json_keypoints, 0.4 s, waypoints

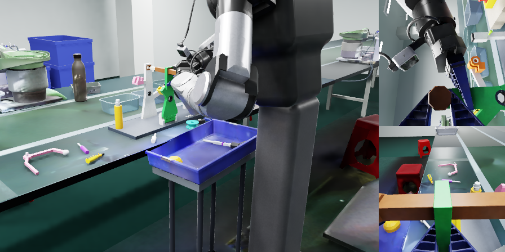R 406 77 178, -2 97 -25, 100 2 0, 12. L 343 63 223, 72 -69 1, 1 -1 -100, 24. Camera -569 1004 473, 64 -69 -33, -73 -68 1
{"right": {"points": [407.7, -39.2, 208.0, 389.5, 76.7, 177.9, 421.7, 77.3, 178.1]}, "left": {"points": [256.4, 146.3, 221.6, 343.1, 63.0, 201.3, 342.6, 63.3, 245.2]}}

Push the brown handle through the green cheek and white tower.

{"right": {"points": [407.6, -39.1, 207.9, 395.4, 76.9, 177.9, 415.4, 77.3, 178.0]}, "left": {"points": [262.9, 145.0, 223.7, 349.0, 61.3, 214.7, 348.9, 61.4, 234.7]}}
